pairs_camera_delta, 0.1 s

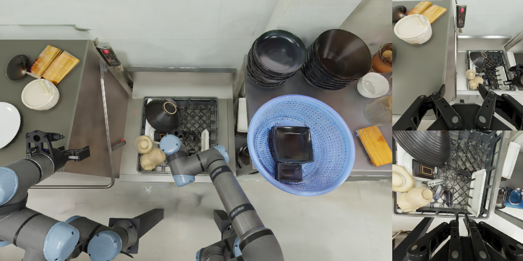R -59 131 1030, 13 26 96, 99 -14 -9, 19. L -437 65 725, 0 -20 98, 100 0 0, 88. Camera 1268, -1 -29 -96

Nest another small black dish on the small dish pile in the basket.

R: position x=-42 y=+17 z=+94 rotation rx=+0.6 ry=+6.9 rz=-2.5 grip=-1
